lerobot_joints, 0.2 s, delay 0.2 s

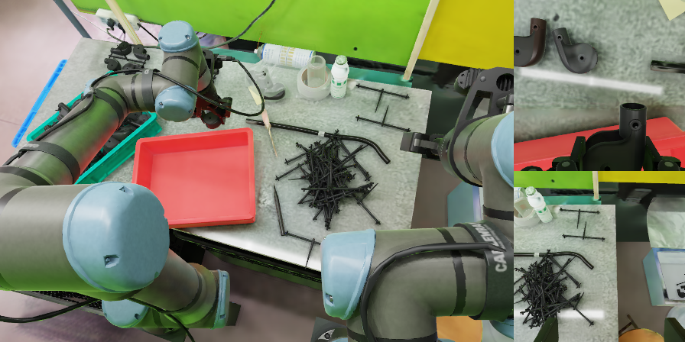R joints -72 -54 -112 -79 83 15, 367 -287 412, 46 1 -89, 1 -100 0, 88. L joints -74 -95 -115 -61 91 8, 490 237 120, 0 0 -100, 15 -99 0, 50. Camera 62 -150 957, 33 24 -91, 29 -95 -15
{"right_j1.pos": -72.5, "right_j2.pos": -53.6, "right_j3.pos": -111.9, "right_j4.pos": -79.2, "right_j5.pos": 83.5, "right_j6.pos": 15.0, "right_grip.pos": 100, "left_j1.pos": -73.7, "left_j2.pos": -95.3, "left_j3.pos": -115.3, "left_j4.pos": -60.7, "left_j5.pos": 91.1, "left_j6.pos": 7.5, "left_grip.pos": 57}

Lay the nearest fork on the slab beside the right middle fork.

{"right_j1.pos": -72.5, "right_j2.pos": -53.6, "right_j3.pos": -111.9, "right_j4.pos": -79.2, "right_j5.pos": 83.5, "right_j6.pos": 15.0, "right_grip.pos": 100, "left_j1.pos": -75.0, "left_j2.pos": -101.5, "left_j3.pos": -113.0, "left_j4.pos": -57.1, "left_j5.pos": 90.7, "left_j6.pos": -4.8, "left_grip.pos": 11}
